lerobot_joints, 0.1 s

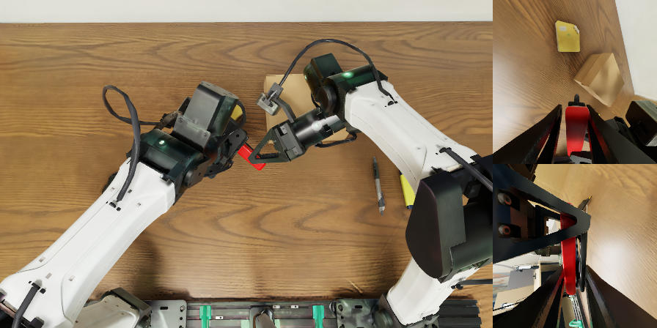R joints 19 112 85 -64 -63 -25, 295 9 181, -30 83 -46, 50 -27 -82, 26. L joints -31 84 65 -37 1 -77, 328 58 181, 47 -29 -83, 59 -60 54, 34. Camera 66 34 789, 33 -1 -94, -1 -100 0
{"right_j1.pos": 18.9, "right_j2.pos": 111.6, "right_j3.pos": 85.2, "right_j4.pos": -64.4, "right_j5.pos": -62.8, "right_j6.pos": -25.1, "right_grip.pos": 29, "left_j1.pos": -31.0, "left_j2.pos": 84.1, "left_j3.pos": 64.8, "left_j4.pos": -36.7, "left_j5.pos": 0.8, "left_j6.pos": -77.3, "left_grip.pos": 38}

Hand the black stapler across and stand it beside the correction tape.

{"right_j1.pos": 18.9, "right_j2.pos": 111.6, "right_j3.pos": 85.2, "right_j4.pos": -64.4, "right_j5.pos": -62.8, "right_j6.pos": -25.1, "right_grip.pos": 1, "left_j1.pos": -31.5, "left_j2.pos": 84.2, "left_j3.pos": 64.9, "left_j4.pos": -36.7, "left_j5.pos": -0.8, "left_j6.pos": -77.5, "left_grip.pos": 37}
